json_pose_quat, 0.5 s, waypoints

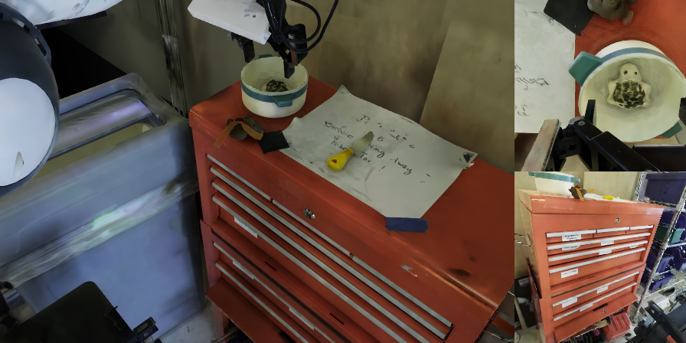R 731 265 84, 18 4 -98, -22 98 0, 79. Camera 241 -267 532, 47 54 -70, 75 -66 0
{"arm": {"position": [0.731, 0.265, 0.084], "rotation": [0.093, -0.108, 0.990, 0.011], "gripper": 0.079}}

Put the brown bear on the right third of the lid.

{"arm": {"position": [0.629, 0.224, 0.079], "rotation": [0.066, -0.322, 0.944, 0.022], "gripper": 0.083}}
